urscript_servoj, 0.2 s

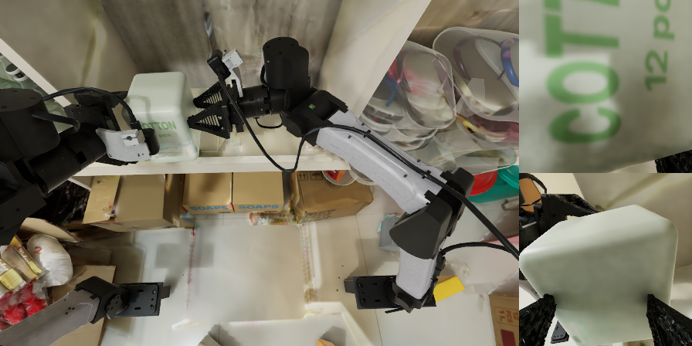R joints 41 122 117 -7 -53 14, 346 116 670, -8 99 -13, 92 3 -40, 80. L joints -23 66 75 -36 -3 78, 336 240 672, 84 -30 -46, -48 -2 -88, 84. Camera 51 6 1038, 40 -2 -92, -3 -100 1
servoj([0.7189, 2.1242, 2.0381, -0.1263, -0.9269, 0.2357]) # right
rq_move(38) # right
servoj([-0.3992, 1.1467, 1.3014, -0.6268, -0.0568, 1.3590]) # left
rq_move(28) # left

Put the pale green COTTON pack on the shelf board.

servoj([0.7029, 2.2113, 2.1345, -0.1165, -0.9549, 0.2363]) # right
rq_move(36) # right
servoj([-0.3852, 1.2034, 1.3034, -0.4872, 0.1159, 1.4044]) # left
rq_move(30) # left
